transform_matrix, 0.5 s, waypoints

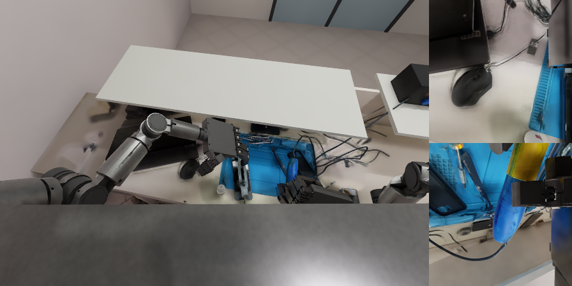R 201 -306 107, 76 -2 -65, -55 -55 -63, 19, tips -107 -48 145, -126 -93 133, -76 -83 130, -51 -80 43, -35 -101 42. L 306 11 143, -6 50 -87, 72 -58 -39, 163, tips -105 7 160, -199 181 114, -177 205 114, -47 84 40, -29 104 39. Base. Camera 37 0 799, 47 0 -88, 0 -100 -1
right matrix: 0.340 -0.554 0.760 0.201 -0.837 -0.546 -0.024 -0.306 0.429 -0.628 -0.650 0.107; gripper: 0.019; thumb: -0.107 -0.048 0.145; index: -0.126 -0.093 0.133; middle: -0.076 -0.083 0.130; ring: -0.051 -0.080 0.043; little: -0.035 -0.101 0.042
left matrix: 0.695 0.717 -0.063 0.306 0.645 -0.581 0.497 0.011 0.320 -0.385 -0.866 0.143; gripper: 0.163; thumb: -0.105 0.007 0.160; index: -0.199 0.181 0.114; middle: -0.177 0.205 0.114; ring: -0.047 0.084 0.040; little: -0.029 0.104 0.039
base: 0.000 0.000 0.000

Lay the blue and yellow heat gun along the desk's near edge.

right matrix: -0.295 -0.749 0.593 0.180 -0.891 -0.008 -0.454 -0.318 0.345 -0.662 -0.665 0.102; gripper: 0.012
left matrix: 0.695 0.716 -0.062 0.306 0.644 -0.582 0.497 0.011 0.320 -0.385 -0.866 0.144; gripper: 0.162; index: -0.198 0.180 0.113; middle: -0.176 0.205 0.113; ring: -0.047 0.084 0.039
